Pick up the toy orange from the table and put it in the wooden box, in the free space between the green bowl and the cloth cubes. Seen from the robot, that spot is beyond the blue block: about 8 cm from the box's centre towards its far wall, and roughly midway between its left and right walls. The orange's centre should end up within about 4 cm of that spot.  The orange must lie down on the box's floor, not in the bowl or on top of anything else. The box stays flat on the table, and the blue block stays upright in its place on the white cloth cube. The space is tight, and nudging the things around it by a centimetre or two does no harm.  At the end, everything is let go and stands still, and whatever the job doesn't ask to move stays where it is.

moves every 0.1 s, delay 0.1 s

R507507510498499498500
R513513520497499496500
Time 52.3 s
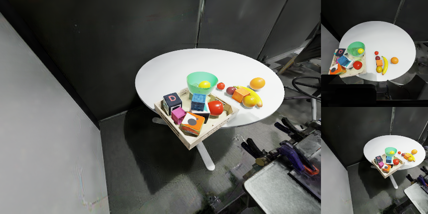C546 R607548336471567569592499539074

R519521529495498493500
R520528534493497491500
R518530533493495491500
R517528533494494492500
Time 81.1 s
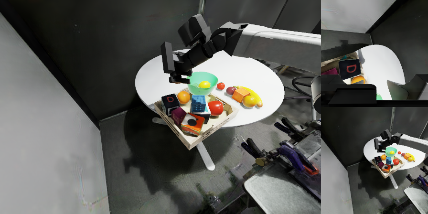C546 R515574368443566549493436577074

R508509501499502497500
R507508502499502497500
R504504504
R502501504
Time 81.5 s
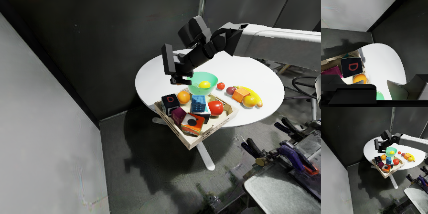C546 R516575368445568549492438578074

R500504503
R500509501
R500509501
R500509500
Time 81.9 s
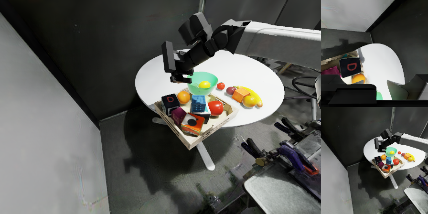C546 R516574368445567550493437577074

R499509500
R499509500
R500509500
R500508500
R499508500
R499506500
R499506500
R500503501
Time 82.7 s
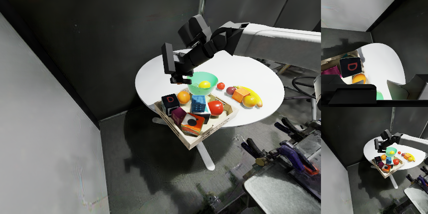C546 R516576368446568549492437578074

hold
R500497500
R499496500
R500497500
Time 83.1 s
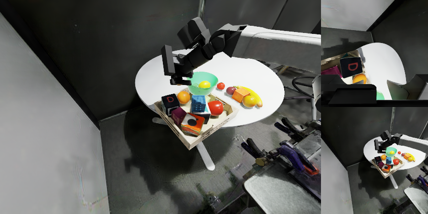C546 R516577368446568549492438578074

R500495500
R500496500
R500496500
R500496500
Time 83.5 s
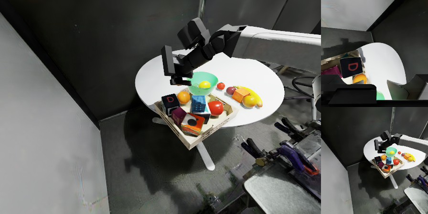C546 R516577368446568549492438578074

R500496500
R500496500
R500496500
R500496500
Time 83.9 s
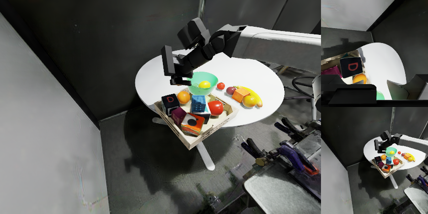C546 R516577368446568549492438578074

R500496500
R500496500
R500496500
R500496500
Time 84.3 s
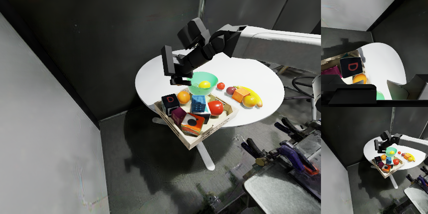C546 R516577368446568549492438578074

done
